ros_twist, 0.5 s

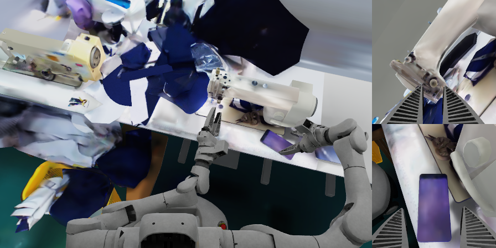R 456 -496 64, 25 33 -91, 81 -58 1, 104. L 574 -177 125, 96 -26 0, -16 -58 -80, 37. Camera -47 -30 1289, 44 -1 -90, 0 -100 1

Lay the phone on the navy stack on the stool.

right_twist: {linear: {x: 0.006, y: 0.006, z: -0.042}, angular: {x: 0.00, y: 0.02, z: -0.02}}
right_gripper: {position: 0.103}
left_twist: {linear: {x: 0.000, y: 0.000, z: 0.000}, angular: {x: 0.00, y: 0.00, z: 0.00}}
left_gripper: {position: 0.038}
